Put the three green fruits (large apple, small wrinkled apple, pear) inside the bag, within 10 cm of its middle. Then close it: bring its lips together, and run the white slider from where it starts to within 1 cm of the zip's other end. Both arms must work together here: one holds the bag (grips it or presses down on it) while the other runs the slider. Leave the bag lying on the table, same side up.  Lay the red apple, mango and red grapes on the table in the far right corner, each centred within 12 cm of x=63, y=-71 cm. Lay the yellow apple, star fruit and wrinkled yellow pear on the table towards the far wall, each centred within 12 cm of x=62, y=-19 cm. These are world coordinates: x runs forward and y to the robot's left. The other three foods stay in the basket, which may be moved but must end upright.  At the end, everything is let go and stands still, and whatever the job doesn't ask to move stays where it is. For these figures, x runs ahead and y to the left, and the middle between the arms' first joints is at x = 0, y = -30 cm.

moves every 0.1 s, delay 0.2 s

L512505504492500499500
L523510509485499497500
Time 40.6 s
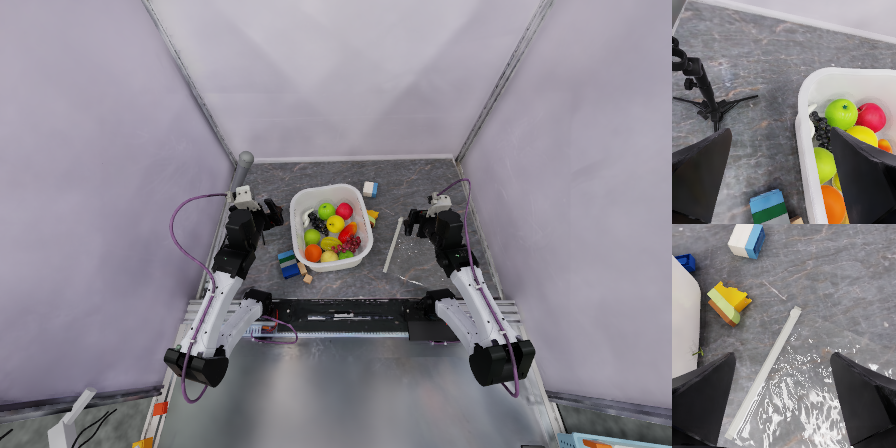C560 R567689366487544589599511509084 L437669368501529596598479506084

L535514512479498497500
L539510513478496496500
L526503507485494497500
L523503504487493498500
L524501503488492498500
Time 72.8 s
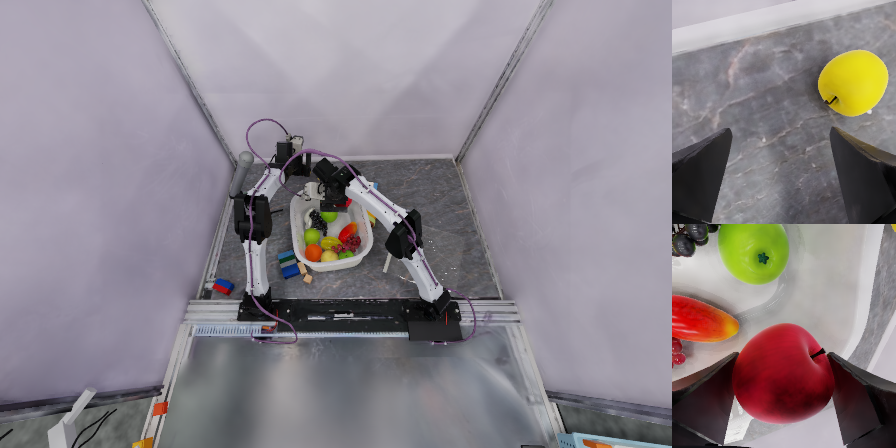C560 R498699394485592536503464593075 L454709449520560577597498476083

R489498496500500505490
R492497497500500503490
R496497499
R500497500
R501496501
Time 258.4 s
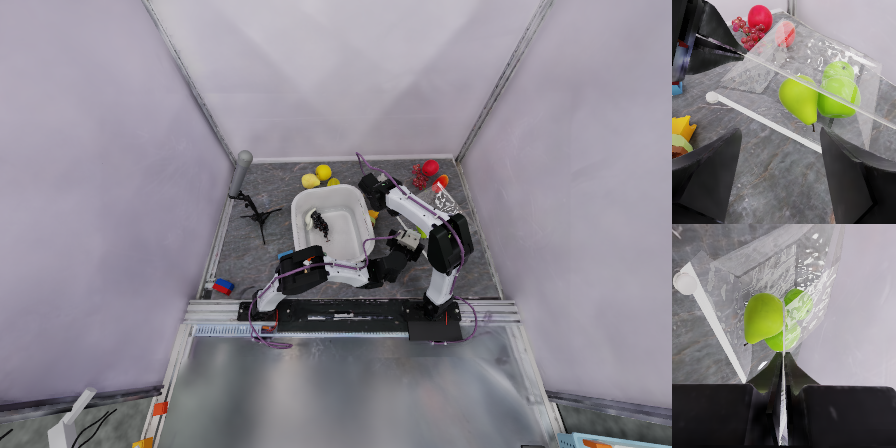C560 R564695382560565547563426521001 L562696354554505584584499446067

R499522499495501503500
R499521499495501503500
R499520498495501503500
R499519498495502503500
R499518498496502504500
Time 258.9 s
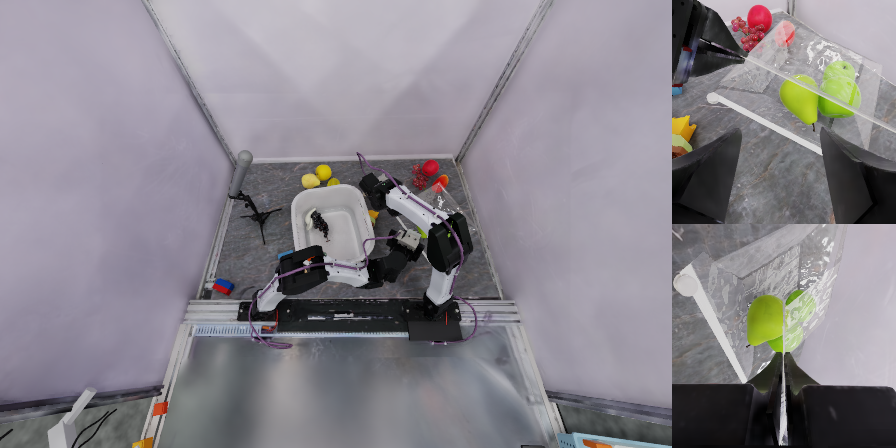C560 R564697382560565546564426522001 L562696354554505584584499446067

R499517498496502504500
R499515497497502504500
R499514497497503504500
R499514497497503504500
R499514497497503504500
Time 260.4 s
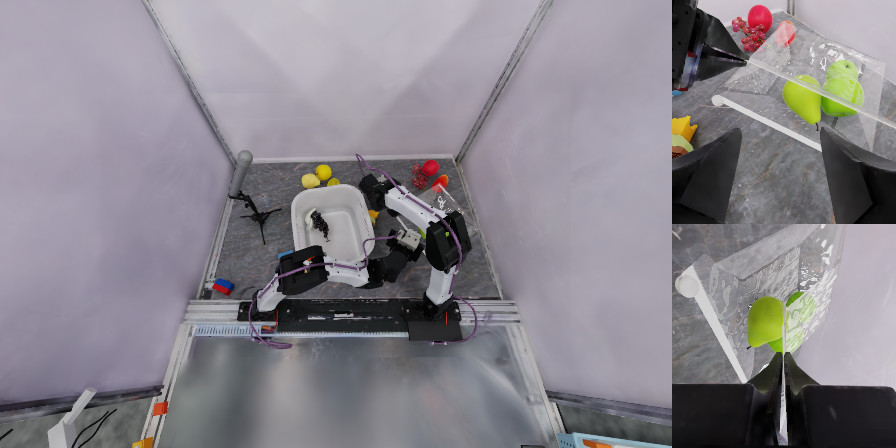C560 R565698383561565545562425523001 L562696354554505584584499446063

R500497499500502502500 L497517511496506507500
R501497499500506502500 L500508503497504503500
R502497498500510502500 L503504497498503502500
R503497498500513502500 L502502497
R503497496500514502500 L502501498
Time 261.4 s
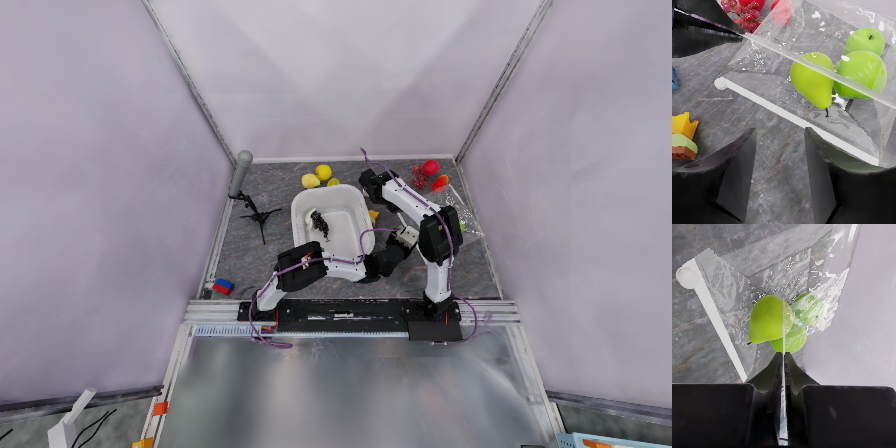C560 R566697385567565536565425513001 L560703357558514580580506440040

R493507502497495507530 L501496500
R490511508497490509525 L501497501
R488509513497485509500 L501497501
R488509515499485511500 L501497501
R488508515500487513500 L501497500
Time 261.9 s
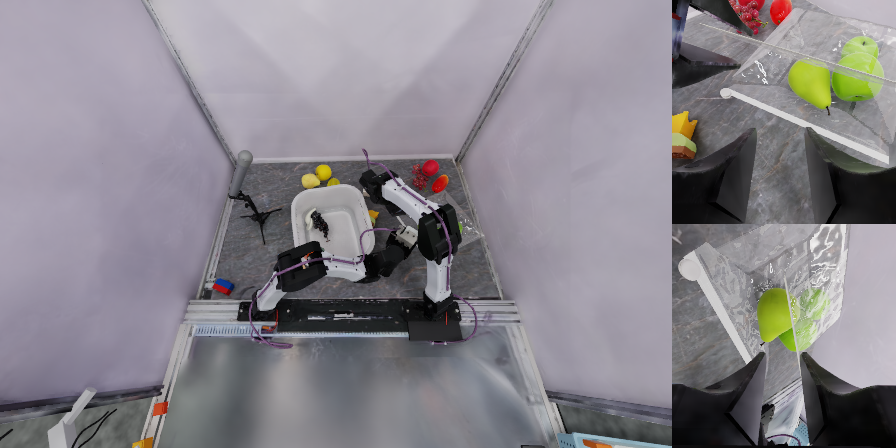C560 R565703384563570533569430517030 L560703357558514580580505440040

R491514513501491516500 L501497500
R493519511500494518500 L501497501
R494522509500495518500 L501497501
R494522509500496518500 L501497501
R494519510502496515500 L501498500
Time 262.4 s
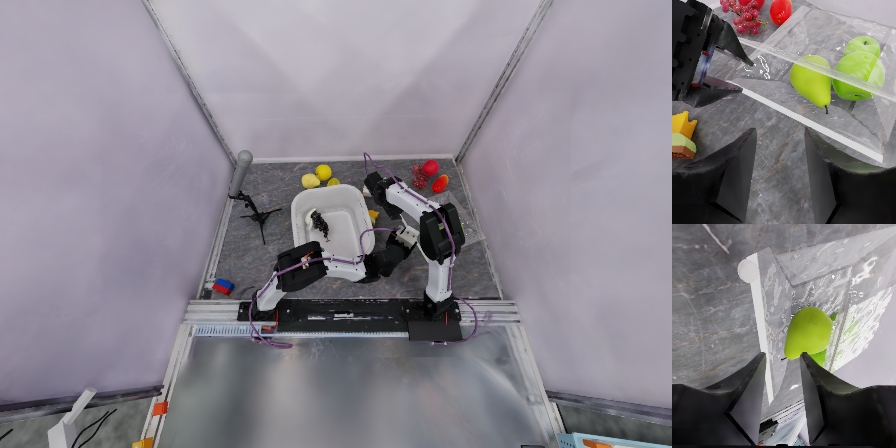C560 R564714386549581532577442528030 L560703357559514580580505440040

R495516511503496513500
R496515512504496511500
R497514512504496509500
R497506511504497506500
R496499511504497504500
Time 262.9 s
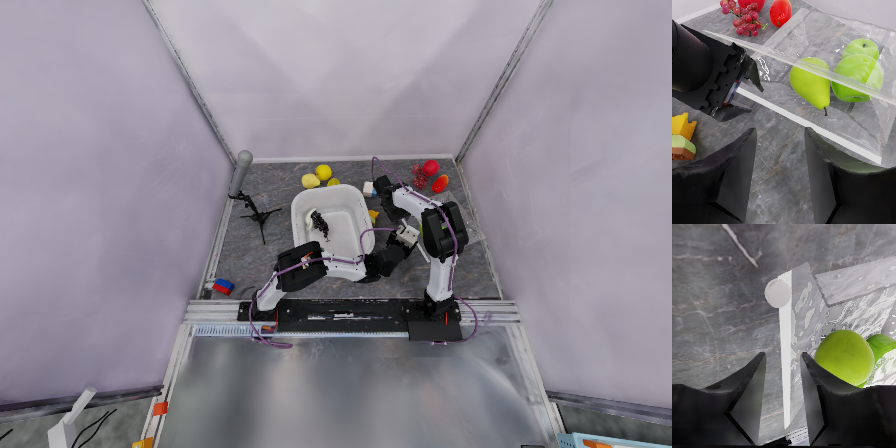C560 R565726386536589529585456530030 L560702357559514580580504440040

R496480509503497505500
R498464507502497506500
R500451506501497507500
R506441504502497511470
R513437500502497514470
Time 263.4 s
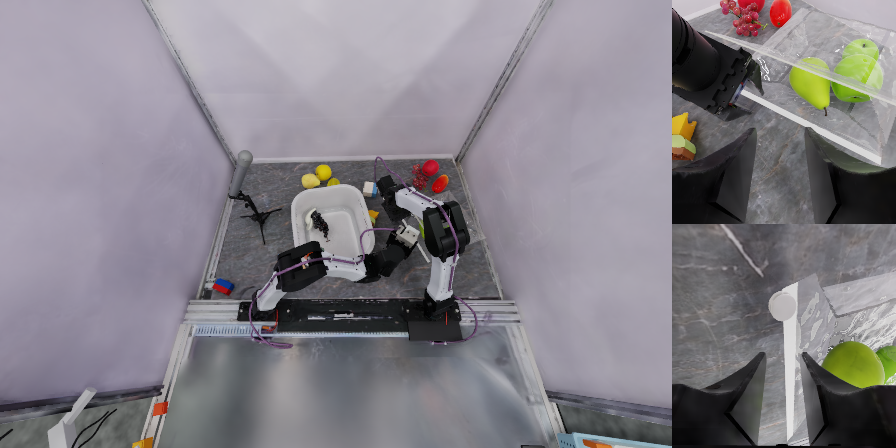C560 R565727387530591528587462531030 L560702357559514580580504440040

R525447494501496520481 L506501513497502504500
R533457492500496524500 L513503525494504508500
R535468490500494526500 L515507537491506513500
R533475489501493527500 L511521546488507518500
R529479488501491528500 L504544545484509525500
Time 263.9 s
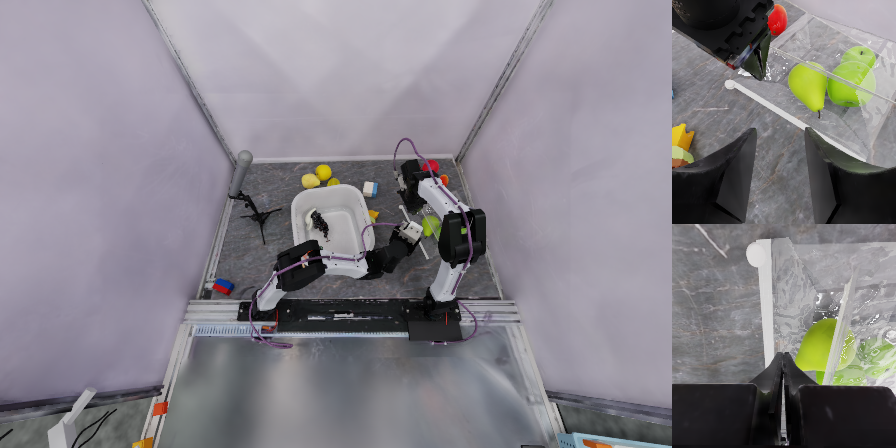C560 R575713388512595528594481526000 L564696361560513579579503439040

R526480488502490528500 L502563540481513530500
R524483488502490527500 L496573533480517532500
R523484491504490526500 L490574528480520531500
R517499494503491518500 L480572523481523530500
R512516495502491511500 L474569519482525527500
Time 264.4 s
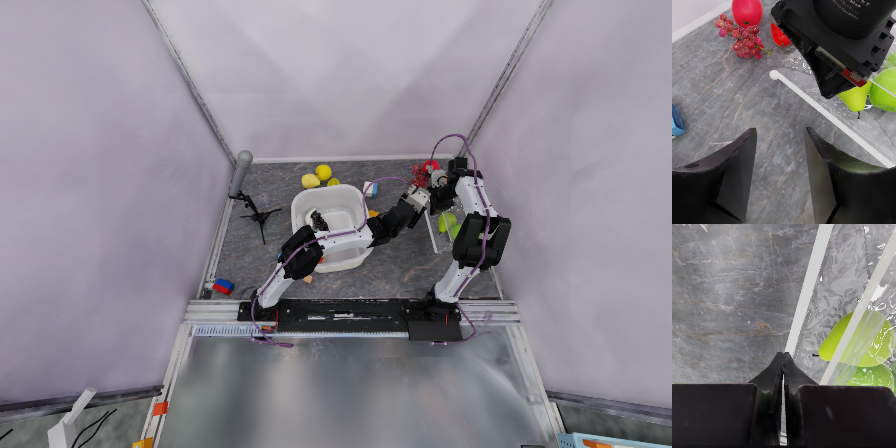C560 R590709385478593529596514525000 L567693381564531571573506432040

R513520497500493502500 L479561507485520522500
R516526497500495496500 L479557502486520518500
R520529497499497493500 L481553497487519516500
R523531498499498491500 L482550497488519514500
R527529498499498488500 L485546497489516512500
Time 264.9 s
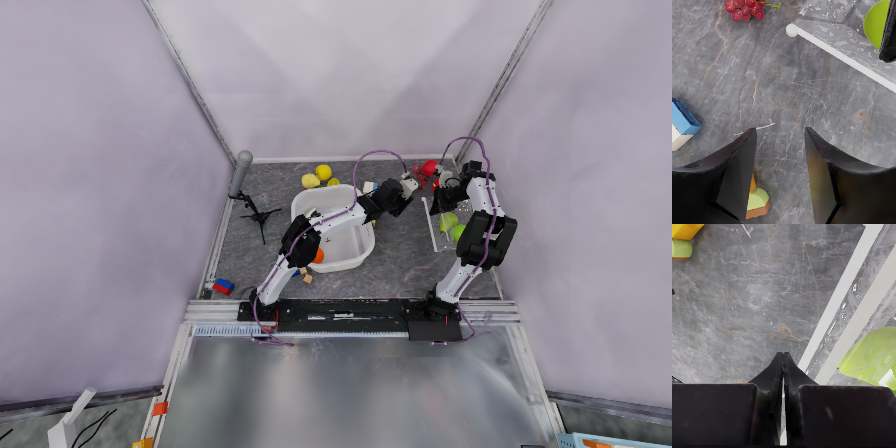C560 R587708384456585530588534532000 L559702392567552552558507419040

R530529498498499486500 L487546501490513510500
R533529498498499485500 L491546502491510509500
R535528498498500484500 L495546500492509508500
R533524499499500485500 L496545498492508507500
R517512503502498491500 L496543498493508507500
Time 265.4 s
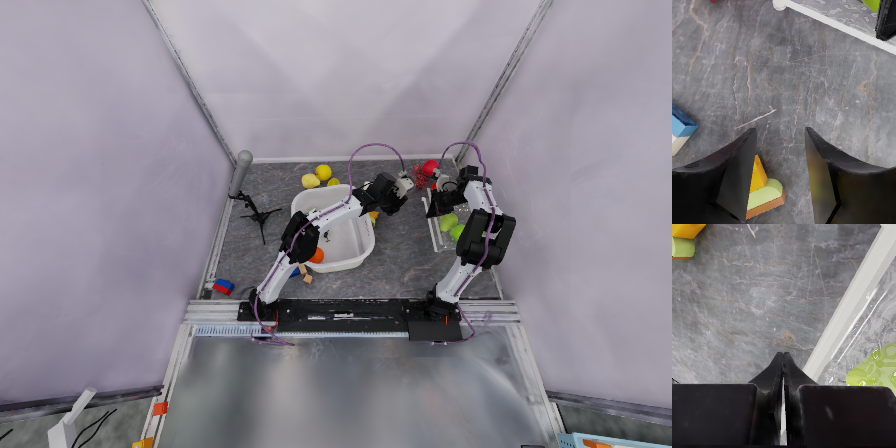C560 R587714383456585529588535532000 L556707393570560539545504411040

R507504505504497494500 L495540501493507507500
R502503505503496496500 L495539503494507506500
R500502504503496497500 L494538501494506506500
R500500504503496498500 L493538498494505506500
R499499504503497498500 L494535496495504506500
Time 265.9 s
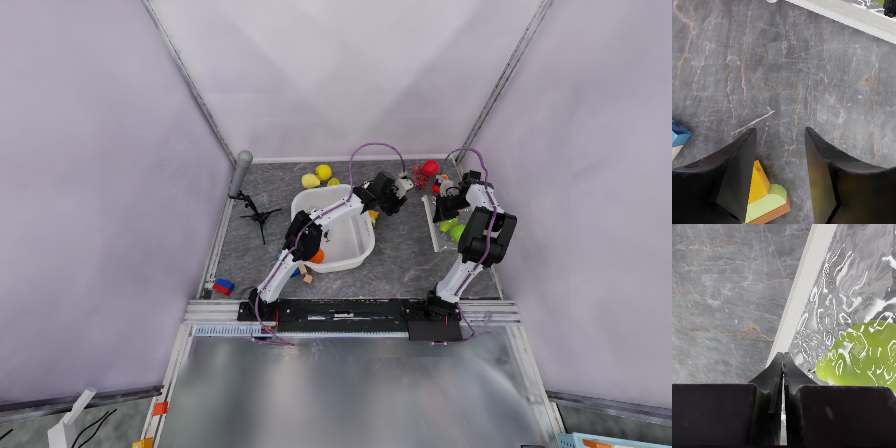C560 R594720382464589528592528529000 L556710395571562533540502408040

R499499504502497498500 L496532496495503506500
R499498503502497499500 L496532497496503506500
R499498503502497499500 L496532497496503505500
R498498503502497499500 L495531497496502505500
R498498503502497499500 L495523497496501504500
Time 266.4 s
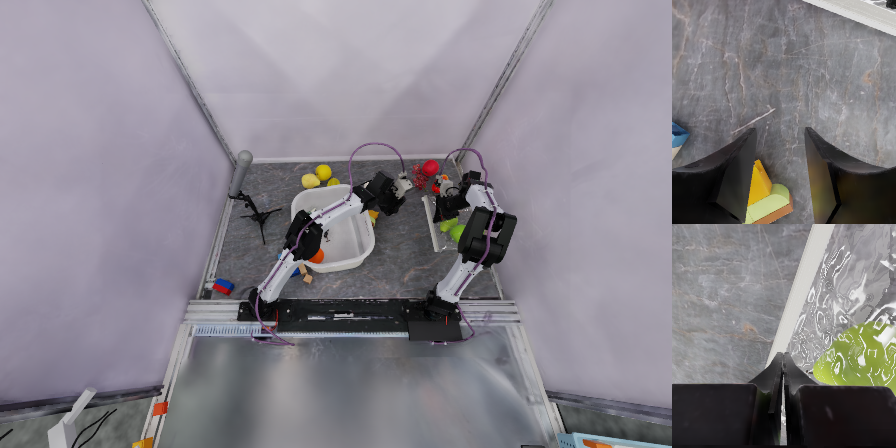C560 R595720382465589528592527529000 L556713395571563531538501408040

R498498503 L495513498497500503500
R499498502 L497506499
R500498502 L498501499
R500498501
R500498501
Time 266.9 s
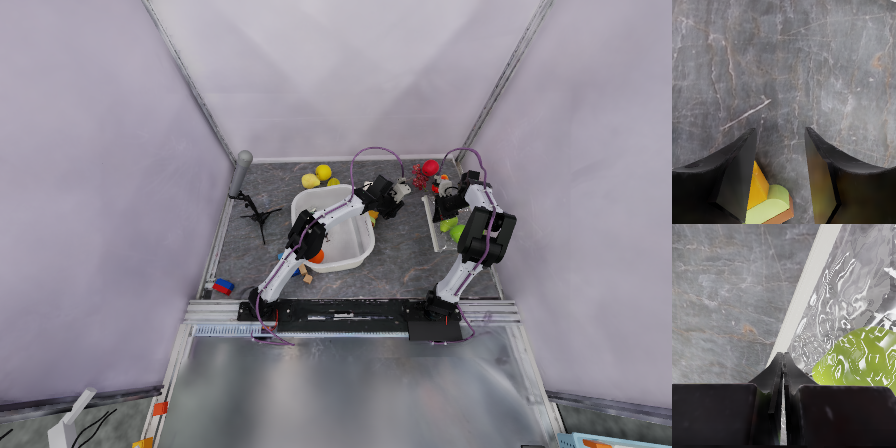C560 R594721383465589528591526532000 L555719394569567527537500407040

R500498501
R500498501
R500498501
R500498501
R500498501
R500498501 L501498500
R500498501 L501497500
R500498501 L501498501
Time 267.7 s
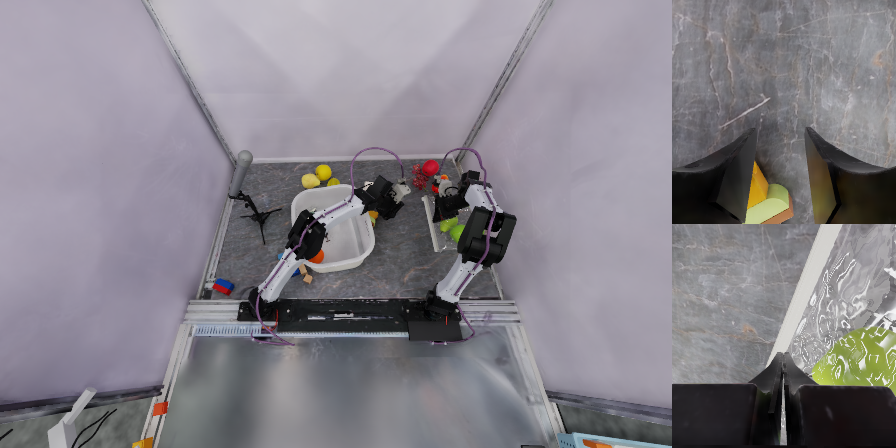C560 R594720383465589528591526533000 L554720394569568527537499407040

R500498501 L501498501
L501498501
L501498500
L501497501
L501498501
R500504500 L501498501
R500509500 L501498501
R500513500 L501498501
R500517499 L501498501
R499517496 L501498501
R498516495497501501500 L501498501
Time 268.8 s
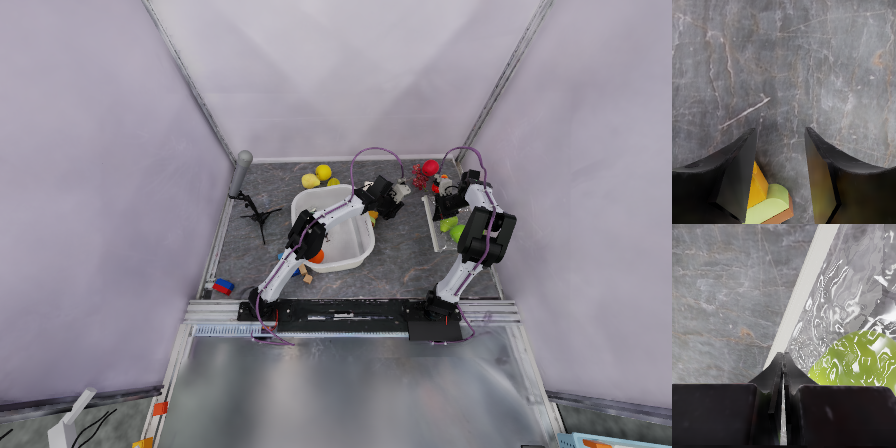C560 R595720384465589530591524533000 L554720394569568527537499407040

R502498495497501501500 L501498501
R506482496497500501500 L501498500
R513470497496502500540 L501498501
R520463499497503499540 L501498501
R530476498495508496540 L501498500
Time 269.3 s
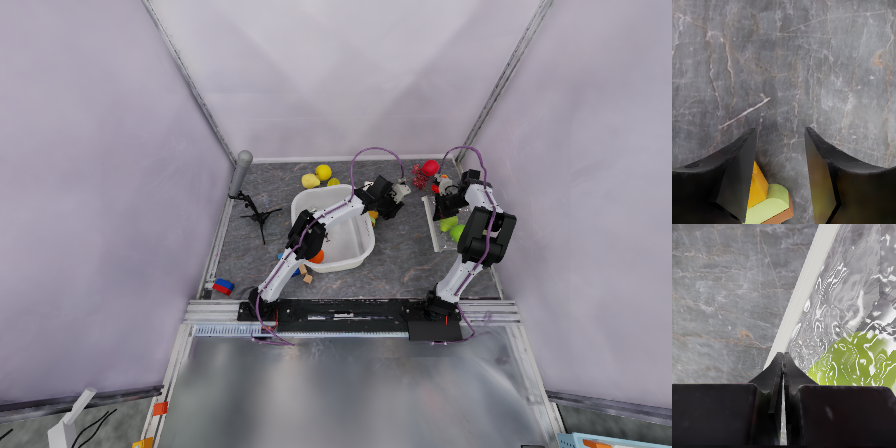C560 R595718385466589531591524533003 L554720394569568527537499407040

R539492495493512493527 L501498501
R536506493491512493523
R539511496491514492513
R543510500492516491500
R540508502494515492500
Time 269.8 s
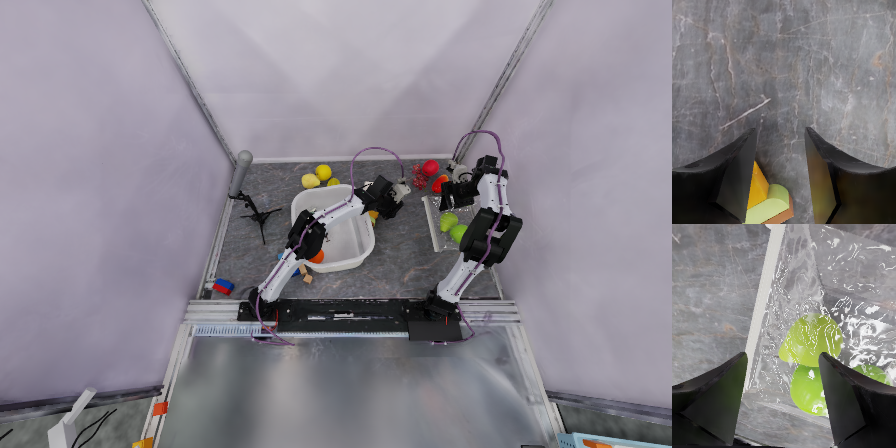C560 R606707389476590536595515526064 L555720394569567527537499407040

R545507504495517491500
R544508504495517491500
R540508504496516491500
R532517501496513493500
R523524499497510495500
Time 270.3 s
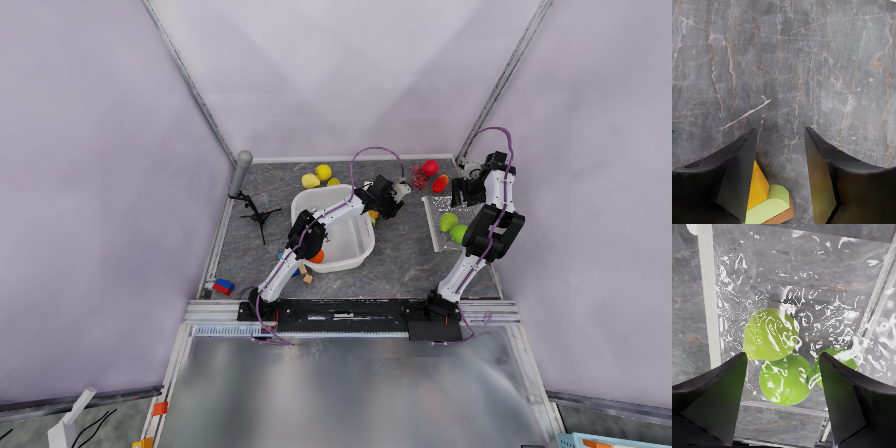C560 R619707393492593536599505511064 L555719394569567527537500407040

R517524499497507497500
R512529498497505499500
R510530496497504500500
R509530495497504500500
R508525495497504500500
